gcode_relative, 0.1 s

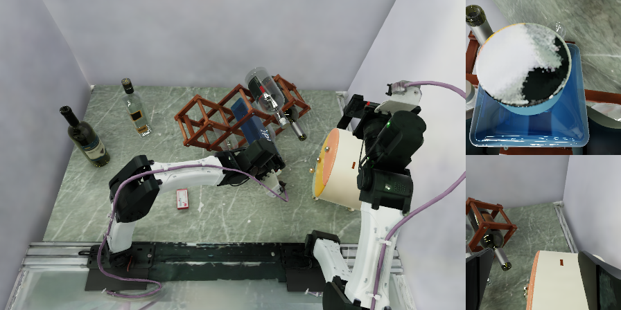R 262 -365 422, 97 -22 -11, -22 -98 -1, 87. L 309 -154 158, 54 -58 -61, -24 59 -77, 58. Camera -191 -10 947, 52 -4 -85, 0 -100 4

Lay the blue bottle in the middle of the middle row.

T2 G91 G1 X4.7 Y1.1 Z1.4 A-0.2 B0.0 C0.1 S18.3
